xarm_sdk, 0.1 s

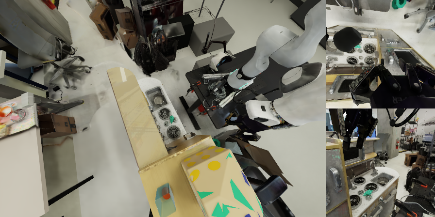R 451 292 515, 24 12 -96, -16 98 8, 43. Camera 761 194 986, -9 -26 -96, -93 36 -1
arm.set_servo_cartesian([451.1, 292.0, 514.8, 175.2, 15.0, -172.1])
arm.set_gripper_position(437)

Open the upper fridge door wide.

arm.set_servo_cartesian([461.6, 307.6, 483.4, 177.3, 17.6, -173.5])
arm.set_gripper_position(443)
